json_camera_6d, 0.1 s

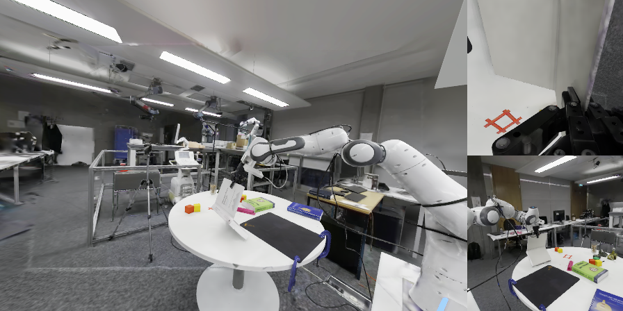R -8 191 925, -51 85 10, -76 -39 -52, 4. Camera 547, 8 -99 -7
{"arm": {"position": [-0.008, 0.191, 0.925], "rotation": [0.405, 0.346, -0.846, -0.756, -0.393, -0.523], "gripper": 0.004}}

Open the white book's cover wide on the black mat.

{"arm": {"position": [0.004, 0.182, 0.929], "rotation": [0.407, 0.352, -0.843, -0.760, -0.381, -0.526], "gripper": 0.000}}
